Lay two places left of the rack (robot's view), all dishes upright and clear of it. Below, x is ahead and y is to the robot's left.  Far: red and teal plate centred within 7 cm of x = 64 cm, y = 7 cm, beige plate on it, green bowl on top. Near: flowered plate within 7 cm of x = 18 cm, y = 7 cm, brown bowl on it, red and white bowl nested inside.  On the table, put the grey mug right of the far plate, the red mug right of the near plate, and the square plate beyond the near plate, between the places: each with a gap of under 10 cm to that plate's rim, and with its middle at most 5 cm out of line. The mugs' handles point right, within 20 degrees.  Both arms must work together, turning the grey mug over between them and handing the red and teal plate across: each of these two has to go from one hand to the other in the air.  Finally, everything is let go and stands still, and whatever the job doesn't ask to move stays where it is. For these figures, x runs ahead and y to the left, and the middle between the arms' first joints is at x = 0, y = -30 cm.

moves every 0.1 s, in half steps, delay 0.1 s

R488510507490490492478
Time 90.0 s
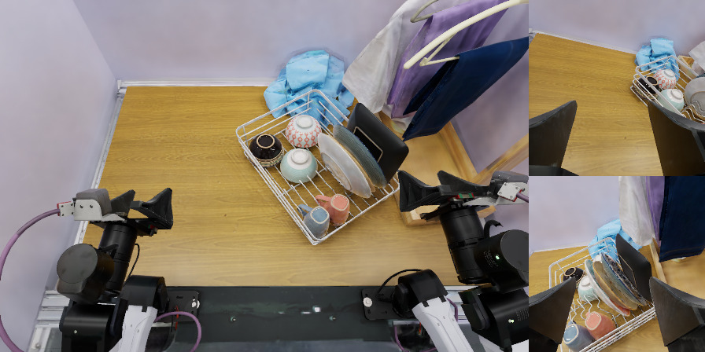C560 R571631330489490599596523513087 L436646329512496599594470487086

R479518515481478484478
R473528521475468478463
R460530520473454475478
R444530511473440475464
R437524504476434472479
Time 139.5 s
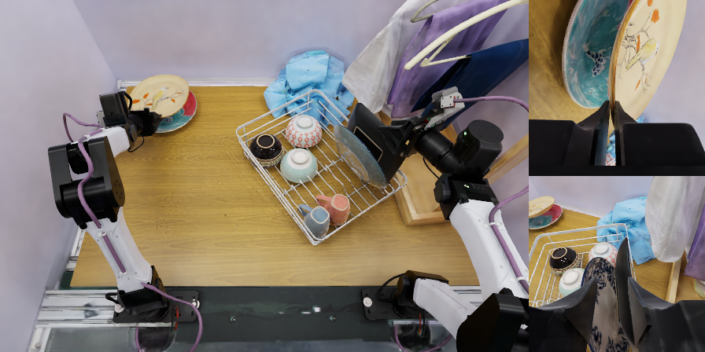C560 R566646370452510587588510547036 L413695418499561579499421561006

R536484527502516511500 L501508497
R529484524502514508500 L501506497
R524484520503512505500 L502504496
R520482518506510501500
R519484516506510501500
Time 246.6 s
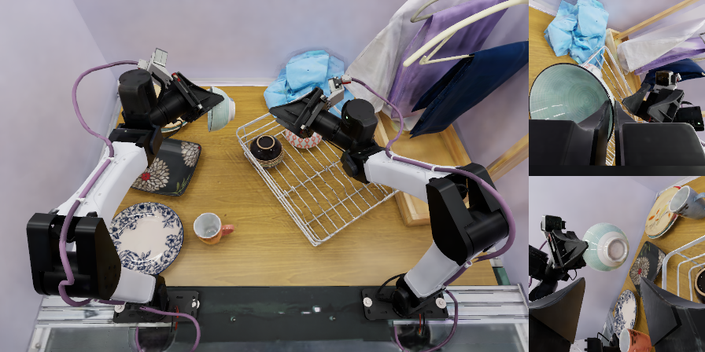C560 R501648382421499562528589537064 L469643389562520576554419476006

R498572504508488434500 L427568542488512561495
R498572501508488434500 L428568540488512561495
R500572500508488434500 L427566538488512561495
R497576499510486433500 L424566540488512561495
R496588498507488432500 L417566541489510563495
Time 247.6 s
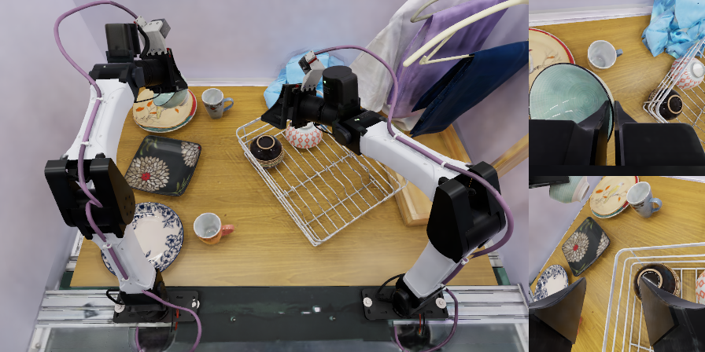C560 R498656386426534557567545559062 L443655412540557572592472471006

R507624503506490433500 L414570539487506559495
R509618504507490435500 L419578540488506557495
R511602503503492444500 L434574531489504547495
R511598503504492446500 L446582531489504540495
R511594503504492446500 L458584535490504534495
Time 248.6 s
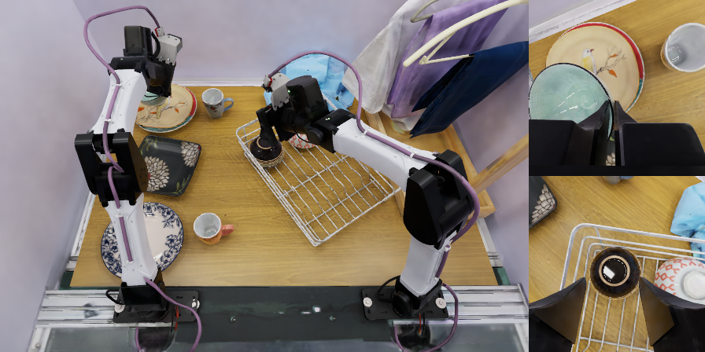C560 R497674388444557560574502567062 L425678427512573567594513469006

R507552493491498485500 L499536529501504513495
R506552491491498485500 L502530527502504511495
R505548492490498487500 L502528527502504511495
R505536492492498491500 L503532524501504509495
R501514494 L502534518499504510495
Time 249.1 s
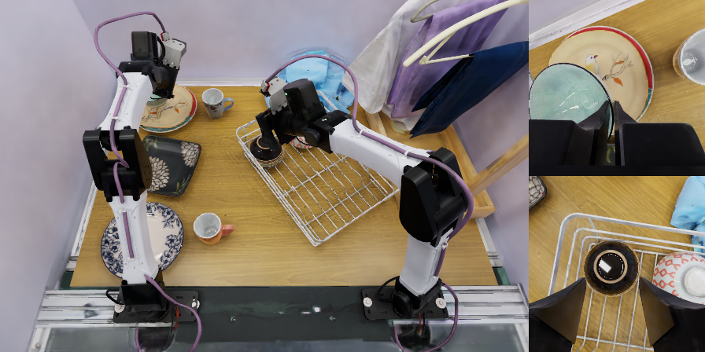C560 R498679388447562558574500568062 L424684432509572568593518468006

L502532515498504508495
R498492501 L502528515498504508495
R498492501 L502528515498504508495
R498492501 L502528515498502508495
R498492501 L504524510497502507495
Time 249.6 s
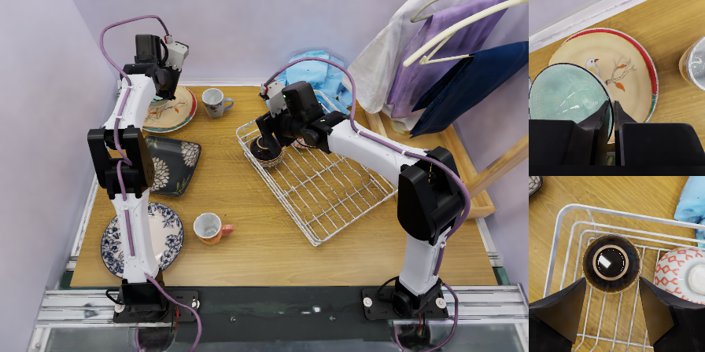C560 R498681387448564556573500568062 L424687434508573568593520468006

R498492501 L504518507499502506495
R498494501 L503514505
R498494501 L503512505
R498494501 L504514502498504504495
R498492501 L504516500496504505495
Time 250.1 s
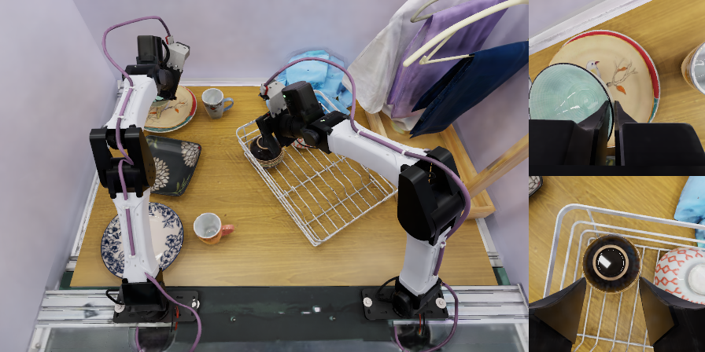C560 R498681387448564556573500568062 L424688435507572569592521468006

R498494501 L504514500496502505495
R498494501 L503514501
R498494501 L502508499
R498494501
R498494501 L495498496
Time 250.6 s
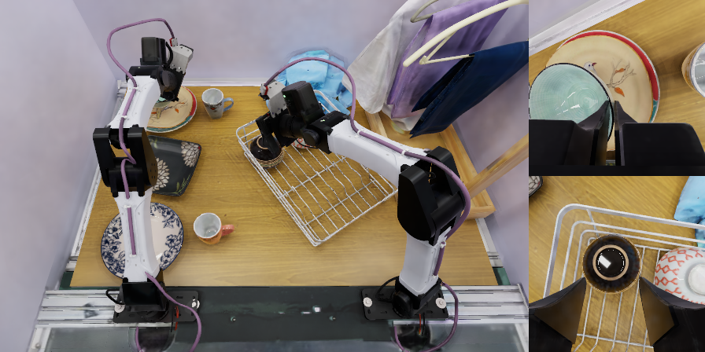C560 R498681387448564556573500568062 L425690436507573568591523467006

R498494501 L497496495
R498494501 L498496497
R499494503 L498498497
R501494502 L496496498
R501496502 L497498499
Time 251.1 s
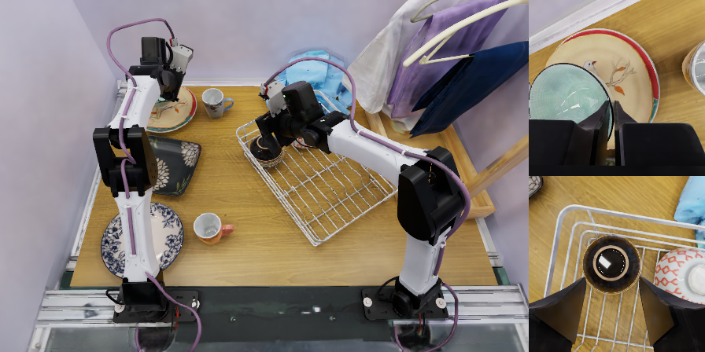C560 R498681387448564556573500568062 L425690435506574567591523466006

R500496500
R501496502
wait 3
R489506505 L506514506
R477516509 L513532513
R477518509 L511532514
R474534516 L511538514
R478556518495500496500 L512538512
R480570521492500495500 L511532510
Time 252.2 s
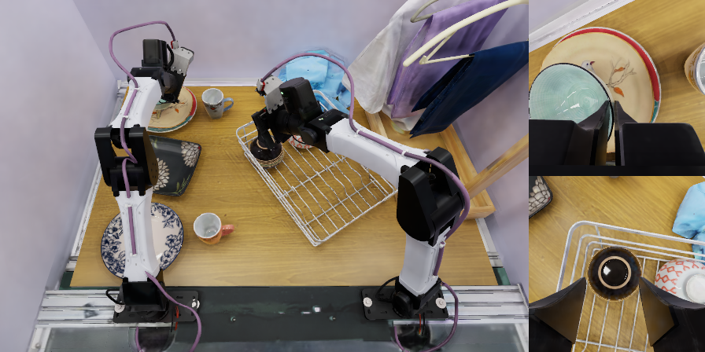C560 R495677389445560559572499569062 L425693436506574567591523466006

R487574513491500494500 L511530510
R493570507492500495500 L510538505
R495560503493500497500 L513544502
R496558500493500497500 L512542500
R500568496492500495500 L512536500
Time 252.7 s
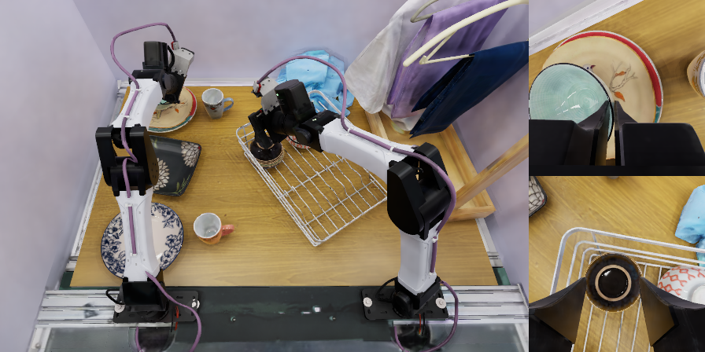C560 R493681392445559559573499569062 L425694437506573568591524467006

R503578493490500492500 L512530500
R504582491488500491500 L512530500
R505580490488500491500 L511532498
R506578487488500491500 L512532497
R506572487488500491500 L511530498
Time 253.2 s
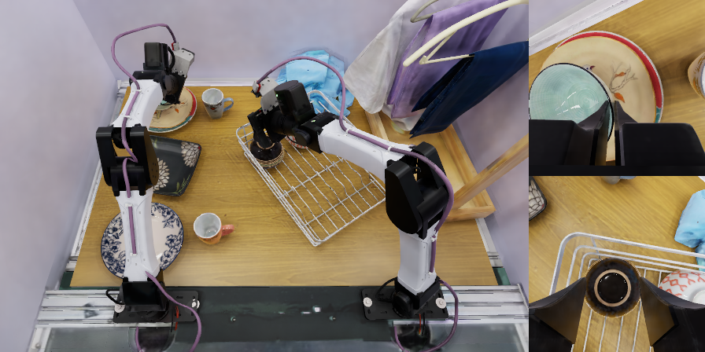C560 R492682393445558560573498569062 L425695437506573569591524467006

R506570487488500491500 L509522499
R506568487488500491500 L503510501
R506564487488500491500
R505548490491500494500
R501518494 L496498498
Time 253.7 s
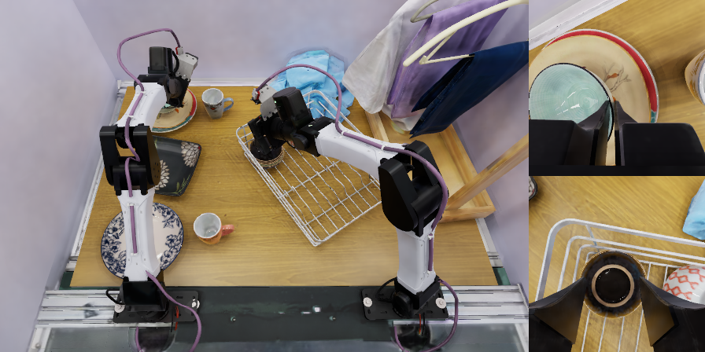C560 R493690391447562557572499569062 L427699437506573568591523466006

hold
R500492500
R500492500
R500492500
R500492500
R500492500
R500492500
R500492500
R500492500
R500492500
R500492500
R500494500
R500494500
R500494500
R500492500
R500494500
R500494500
R500494500500500500460 L501498497499500498515
R498496501500500500460 L501500497499500498515
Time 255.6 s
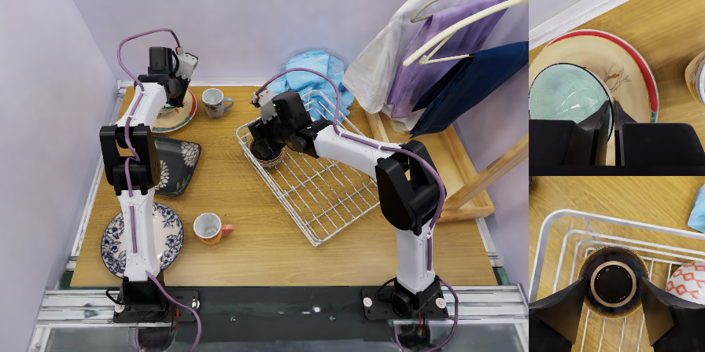C560 R493691391447563557573499569058 L426699437506573568591523467006

R500500500500500500460 L501498497500500500514
R499502503500500500460 L503494501
R498500504500500500460 L501492502
L499488503
L498488504
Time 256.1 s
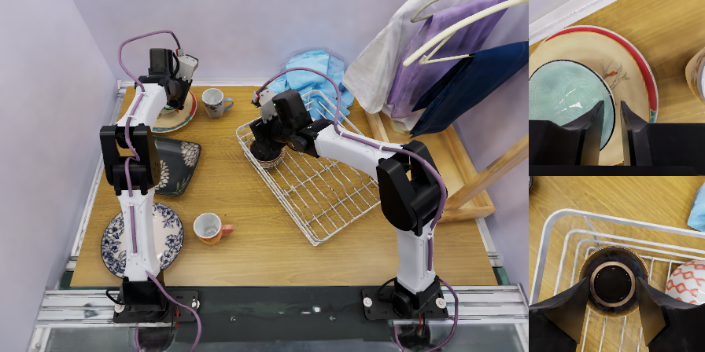C560 R493691390447563556573500569054 L426700436506574567591523466019

R499472503 L504462495
R499444503 L508436486
R505404497499500506490 L505398471
R509366492499502514490 L501366460
R516336483499504529490 L499346449503502498500
R512354485501504528490 L499384461
R512342481498504539490 L496388455
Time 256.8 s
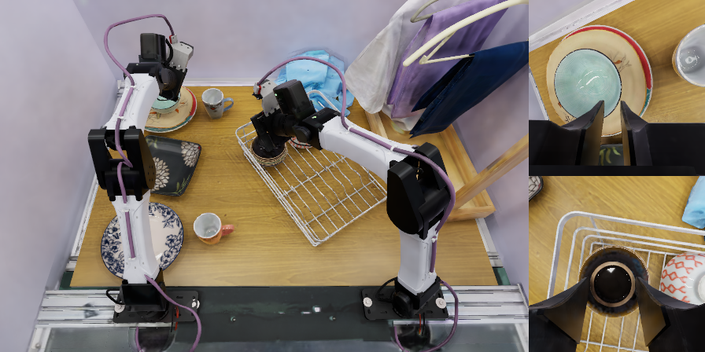C560 R495681388448566554574503568054 L426682431506573568591523467019

R506376487496504543490 L507418446494502487500
R503408486491504546490 L517430436491504477500
R500428488491504546490 L520432434492504472500
R493446485489504551490 L528440431494506459500
R486452485488506557490 L538458428493506450500
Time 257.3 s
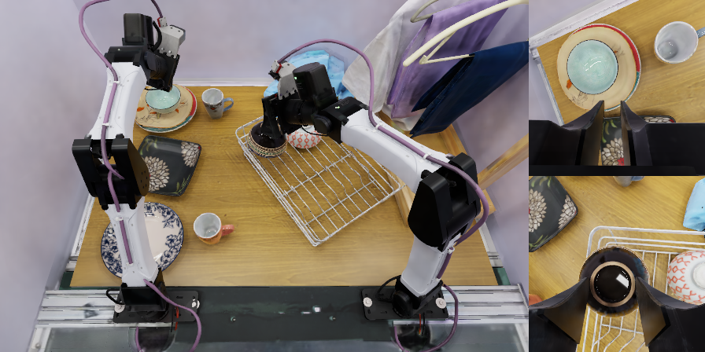C560 R497665384438557554574521564054 L428665422512572568593517467019

R482446490489506566490 L548482426489508444500
R480432494492508571490 L555492426488508439500
R479418496496508573490 L561490434489510436506
R478412495497508575490 L563484438492510434506
R478408495498506577490 L561472443497510434506
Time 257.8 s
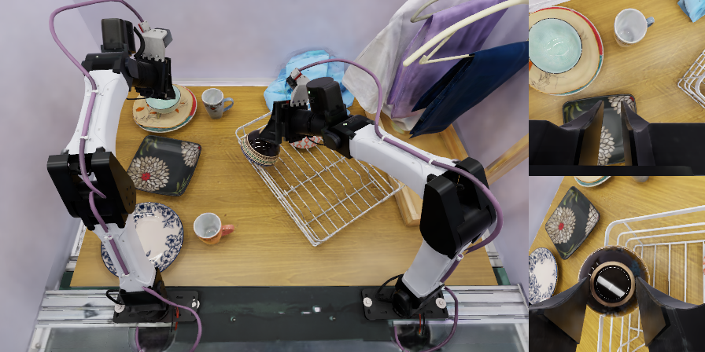C560 R496667380428546552569550553054 L435660406534570563593486466023

R480406494498506577490 L561470443500510434500
R482408494498508574490 L561466443500510434500
R484406493498508574490 L560464444500510434500
R486404492500508575490 L558462445500510434500
R488402491500508575490 L558464445499510433500
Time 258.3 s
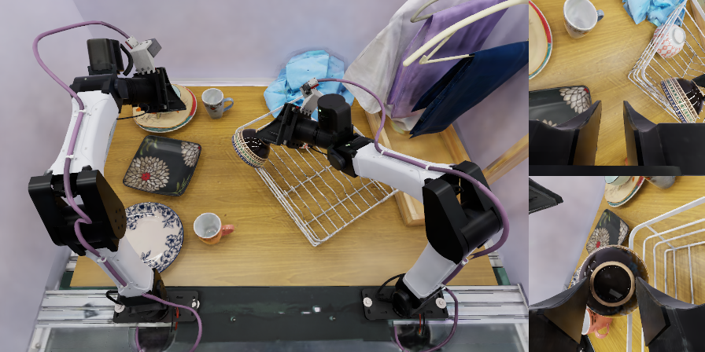C560 R493664378421526555552575540054 L444656393557556560582453466026

R489406486500506575490 L557462444499510433506
R491410485498508574490 L557460444499512433506
R491414485498508574490 L554458443501512433506
R489420486496510573490 L553456444502512435500
R494436494500508557490 L551456442502512435500
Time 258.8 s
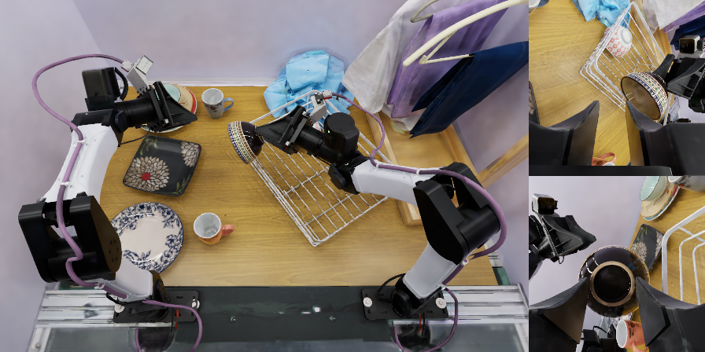C560 R492656374419501559525592531054 L453653380574534558559425469032

R499450503502506541490 L548452445502512435500
R504458507505504527490 L545450447503512440500
R507464507507504519490 L539452453502512447500
R506474506507504515490 L534452460505512455500
R504480507507504512490 L524460474507510470500
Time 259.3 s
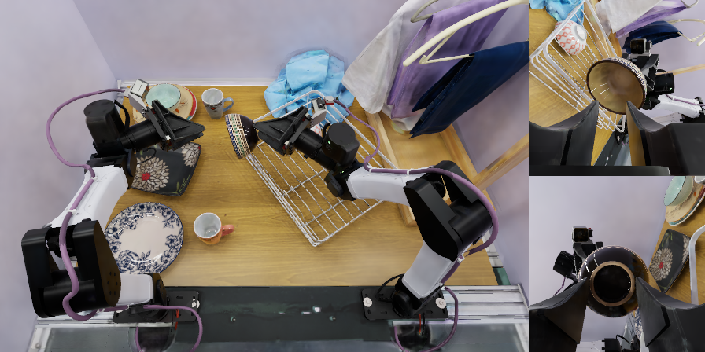C560 R491651373421490561510595529054 L460648369582508557528408472033

R504482507506504510490 L525468475506510475506
R504488502506502506490 L521476477505508481506
R503490501 L521486477503508482500
R502492499 L520492479501506483500
R502496499 L518494484502506485500
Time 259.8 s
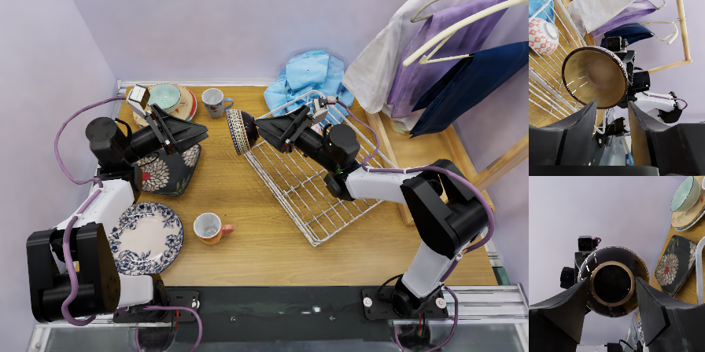C560 R491649374423485562506595531054 L463643364584494555514406470038

L517496485501504486500
L516494488501504486500
L512498493500502488500
L509502499500500493500
L505504504
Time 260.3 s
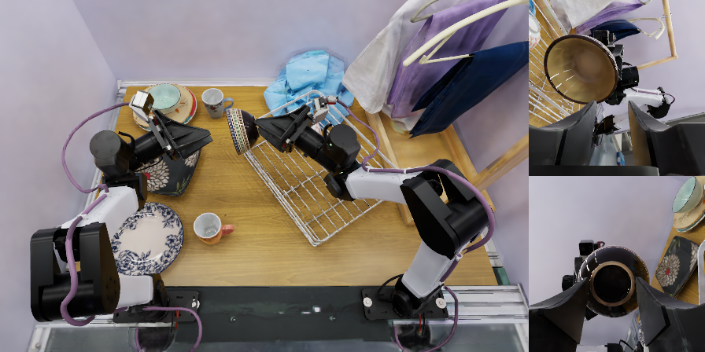C560 R491649374423484561505595532054 L466641360585488552505405469038

L502508508
L502510508
L502512508
L502512508
L502512508
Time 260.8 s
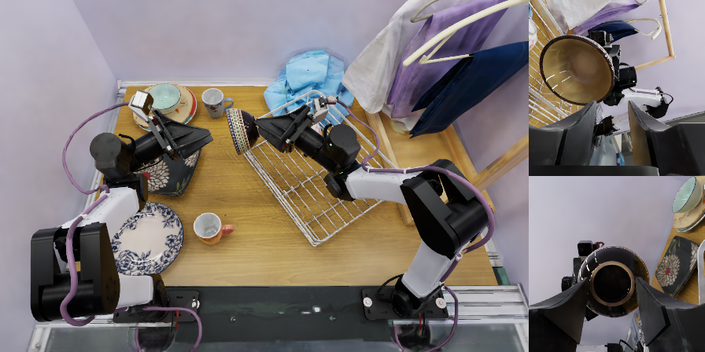C560 R492649374423484561505595532054 L466640360584486552504405468038

L501512509
L500512507
L500508504
hold
hold
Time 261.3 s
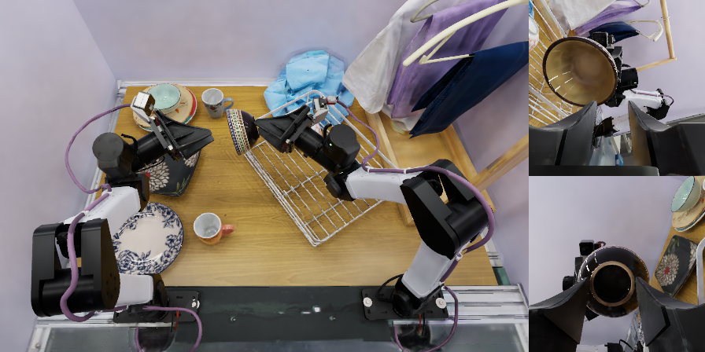C560 R491649374423485562506595531054 L466642361584486552504405469038

hold
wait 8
L516496507499500503500
L533490515497500507500
L548486524497500507500
L546478533
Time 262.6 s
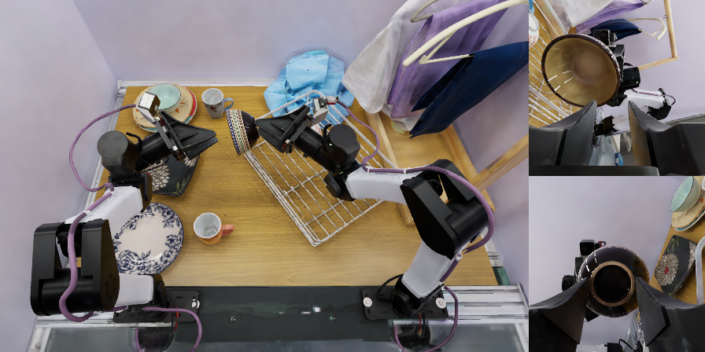C560 R491649374423485562506595531054 L470643361585489551505404471038

L533476531504494502500
L527486528503494501500
L523492526500494500500
L523488521
L515482517
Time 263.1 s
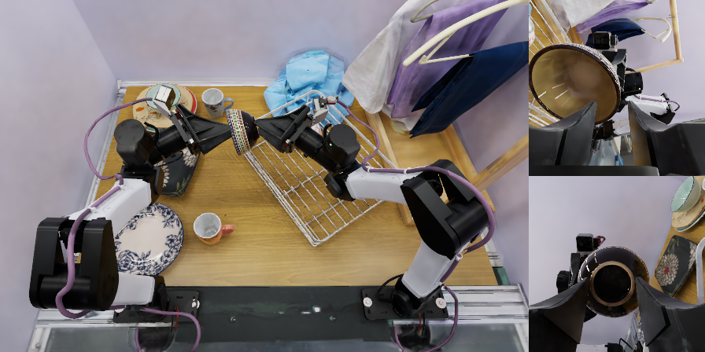C560 R491649374423485562506595531054 L477642364585491551506404472038

L512480516506496501500
L511480514506496501500
L516480514
L517482513
L516482514
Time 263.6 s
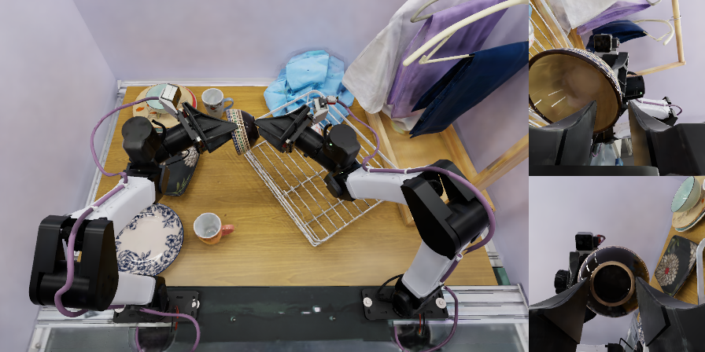C560 R491649374423485562506595531054 L481642365585491552507404472038

L508482514
L503482512
L499480510
L501480509
L500480507
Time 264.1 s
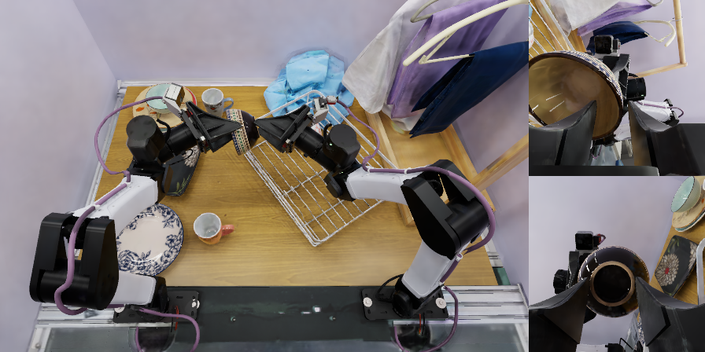C560 R491649374423485562506595531054 L482643366584492553508404473038

L500480507
L501482506
L499490503
hold
hold
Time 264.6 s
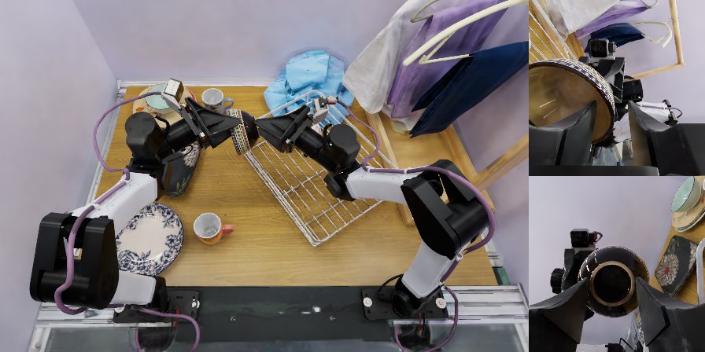C560 R491649374423485562506595531054 L482640367584490553507405470038

hold
L500502500499500498462
L500502500499500498462
L500502500500500500475
L499496498501502497494
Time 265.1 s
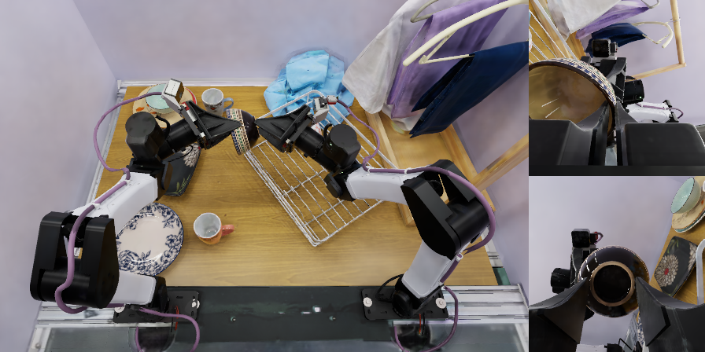C560 R492649374423484562506595532054 L482640367584491553508405471007

L499496498501502497494
L499496498501502497494
L499496498
L499496498
L499496498
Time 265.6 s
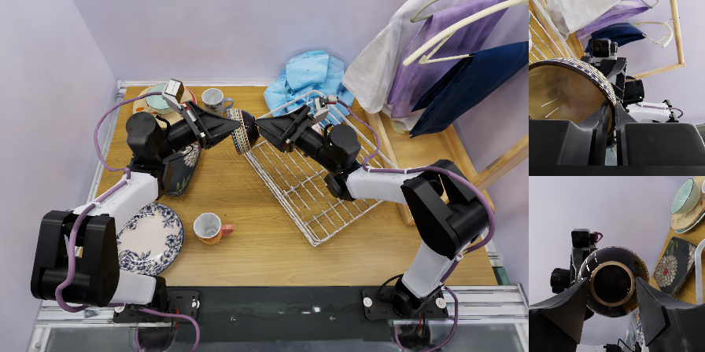C560 R492649374423484562507594532054 L482641367584490553507405470007

L501496497
L501496497
L501496497
L499496498
L499496498
L501496497
L501496497
L501496497
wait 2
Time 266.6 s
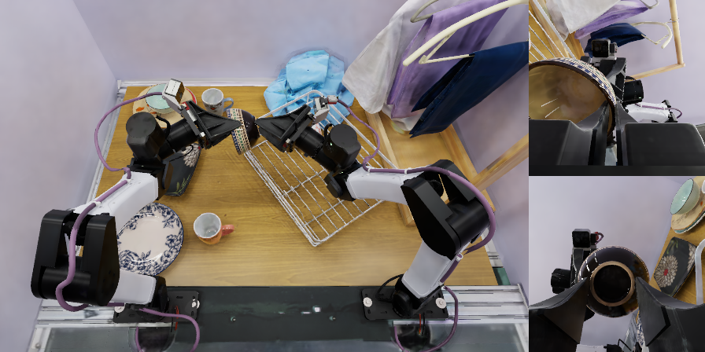C560 R492649374423484562507594532054 L482640367584490553507405471007

hold
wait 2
R498502501498500501517
R498502501498500501517
R498502501500500500516
R499508503
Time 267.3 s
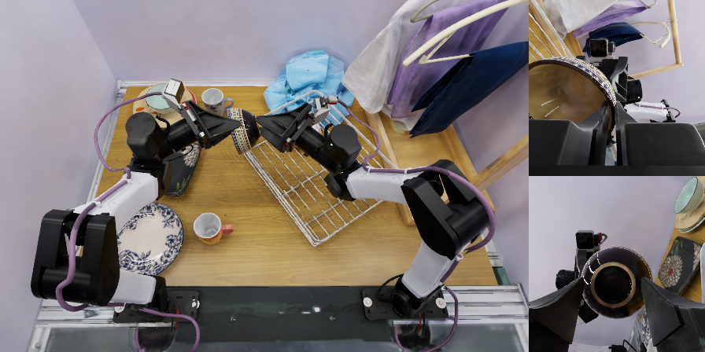C560 R492648374423483562503595530069 L482640367585489552506404471007

R499514503502502492500
R499514503502502492500 L499504503
R499514503502502492500 L499504503
R528512511503502489500 L499504503
R557510516503502489500 L498502504
R581508521500500488500 L498502504
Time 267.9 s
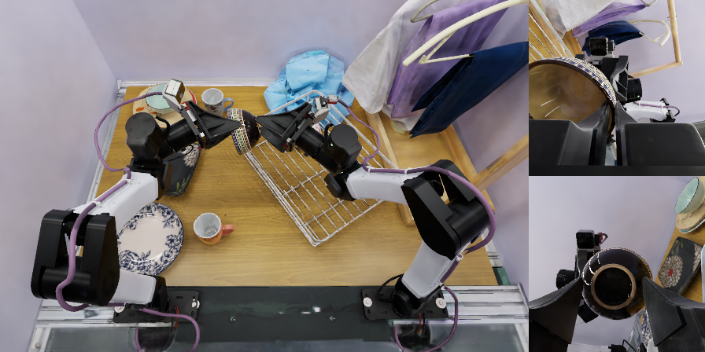C560 R493647374423483562504595532069 L482640367585489551506405471007

R572510517499500491500
R550528516497498476500 L480512482499500517494
R528544515496496460500 L459522464499504533494
R525554522497498445500 L442530444499508548494
R533544534501502441500 L433530433500512554494
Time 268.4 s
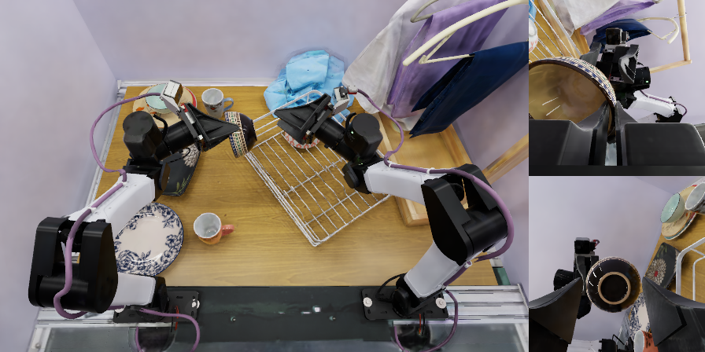C560 R504647379423489562514593534069 L479642365585496552514405471007

R535540537504502439494 L437536428498516558494
R533550534502502438494 L441540424495520557494
R534560533498502436493 L441548416491522557494
R537564534498502436500 L439550408490524556494
R540564534500504434500 L442546402489526554494
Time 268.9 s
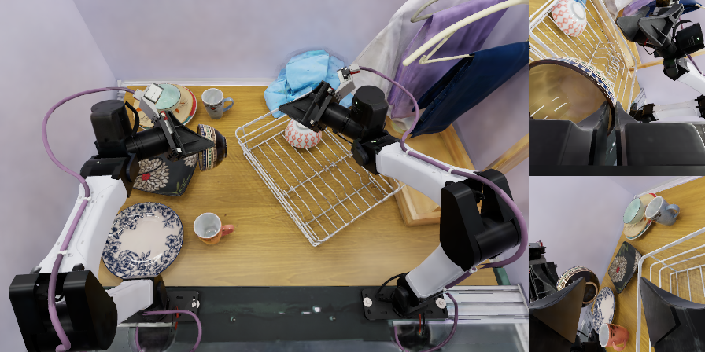C560 R508650386424510564544581539063 L465648357582525552546417468007

R544566537500506434500 L443542399489524554494
R545578538499506433500 L441540400490524553494
R547590542496508432500 L441540400490522553494
R551604544493510431500 L437536402490520553494
R552612543493510431500 L439532404492520552494
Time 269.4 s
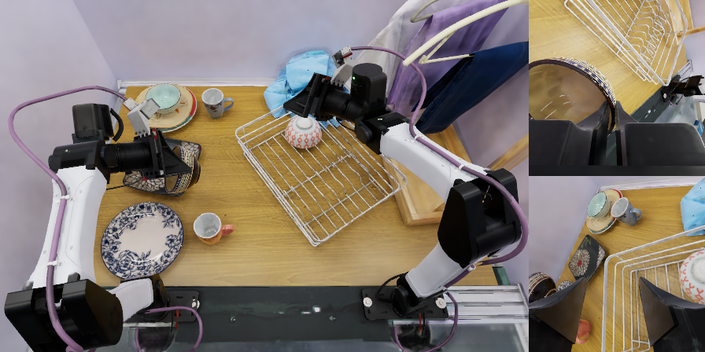C560 R513653392432530566568559544062 L452657345571555545570437466007

R553612540495510430500 L440524406494520551494
R551606541496508432500 L439522408494518551494
R548604541499508433500 L438522411493518549494
R547604539499508433500 L438522414493516549494
R545606535499508433500 L436526415491516550494
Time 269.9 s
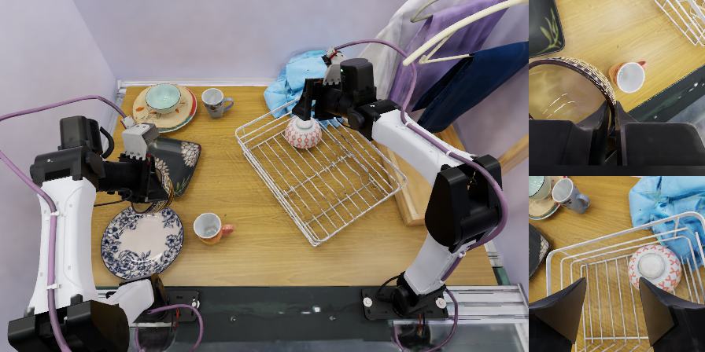C560 R521666400450550571587529540062 L439663332551576540585465460007

R543602535501506433500 L437532417491516550494
R535578526499504449500 L448556424489514547494
R526556515498504466500 L458578432486512542494
R517534508497504480500 L472576447485510533494
R509524504496504490500 L481576469491508527494
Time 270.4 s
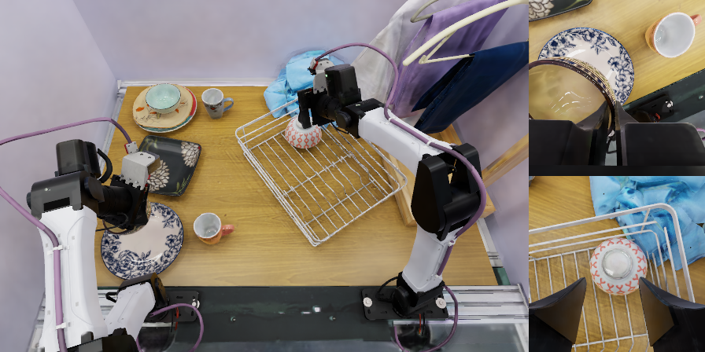C560 R526678404467561572592503539062 L427672320527589537589492455007

R504522502496502493500 L489568490496508521494
R501522502494502494500 L495568496498506515494
R501522502494502494500 L497546499497502511494
R500522500495502496500 L499536503498500508494
R501518497 L502530503
